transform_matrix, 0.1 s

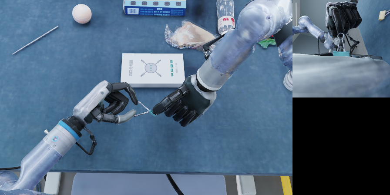R 263 -6 148, -28 96 -8, 30 1 -95, 29, tips -14 102 103, -34 128 127, -33 76 79, -49 76 68, -62 75 55. L 272 41 152, -14 -99 -6, 94 -15 29, 12, tips 3 100 105, 23 115 136, 30 74 94, 41 75 75, 56 74 64. Camera -4 2 715, 47 2 -88, 5 -100 0
right matrix: 0.913 0.299 -0.276 0.263 0.287 0.008 0.958 -0.006 0.289 -0.954 -0.078 0.148; gripper: 0.029; thumb: -0.014 0.102 0.103; index: -0.034 0.128 0.127; middle: -0.033 0.076 0.079; ring: -0.049 0.076 0.068; little: -0.062 0.075 0.055
left matrix: 0.297 0.944 -0.143 0.272 0.011 -0.153 -0.988 0.041 -0.955 0.292 -0.056 0.152; gripper: 0.012; thumb: 0.003 0.100 0.105; index: 0.023 0.115 0.136; middle: 0.030 0.074 0.094; ring: 0.041 0.075 0.075; little: 0.056 0.074 0.064

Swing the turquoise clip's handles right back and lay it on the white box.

right gripper: 0.015; thumb: -0.014 0.101 0.104
left matrix: 0.297 0.943 -0.151 0.271 0.009 -0.161 -0.987 0.039 -0.955 0.292 -0.056 0.153; gripper: 0.033; thumb: 0.005 0.097 0.110; index: 0.024 0.121 0.138
